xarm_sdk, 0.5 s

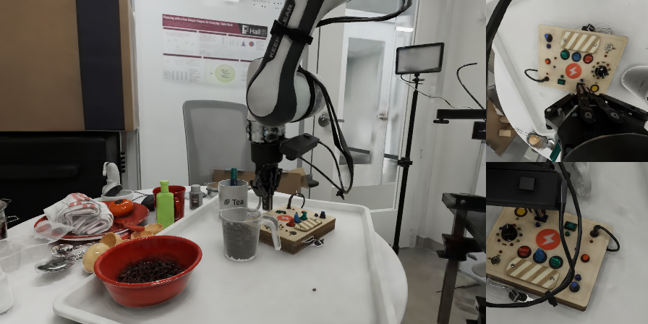R 577 -164 67, -1 -11 -99, 16 98 -11, 0. Camera 361 491 293, 39 -90 -17, -92 -40 2
arm.set_servo_cartesian([577.2, -163.8, 66.7, -173.6, 0.4, 170.6])
arm.set_gripper_position(0)

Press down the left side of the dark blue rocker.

arm.set_servo_cartesian([576.5, -162.5, 55.0, -172.0, -1.8, 173.0])
arm.set_gripper_position(3)
